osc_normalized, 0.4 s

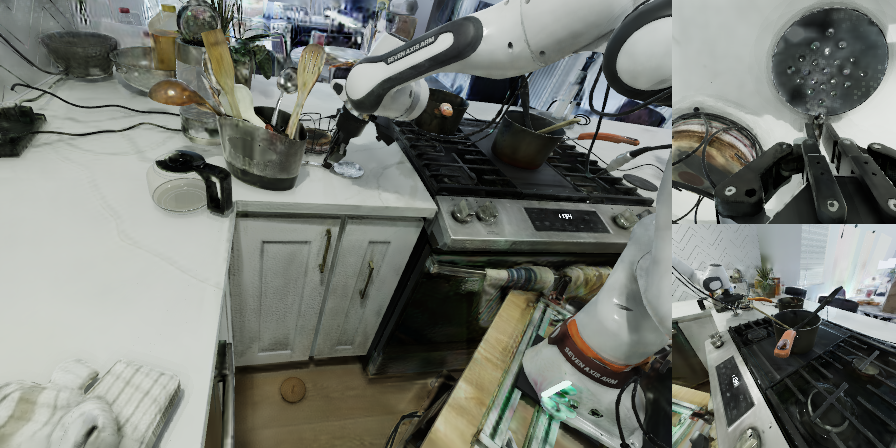R 701 -7 18, 30 12 -95, -65 76 -11, 10. Camera 214 620 451, 43 -65 -63, -74 -65 16

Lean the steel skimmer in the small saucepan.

[-0.255, -0.157, -0.002, 0.000, 0.000, 0.000, 1.00]
